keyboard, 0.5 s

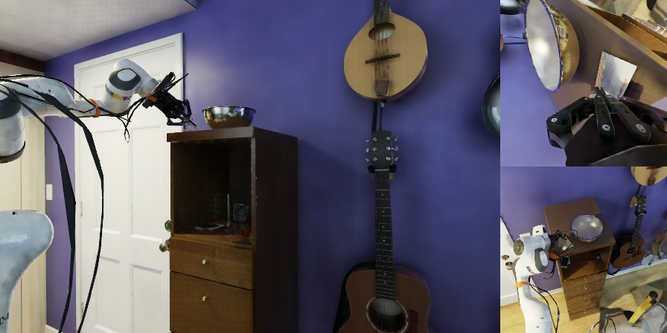R -222 -161 1104, 77 63 11, -64 77 1, 1. Camera 253, 0 0 100, 100 0 0

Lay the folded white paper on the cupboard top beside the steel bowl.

> x1
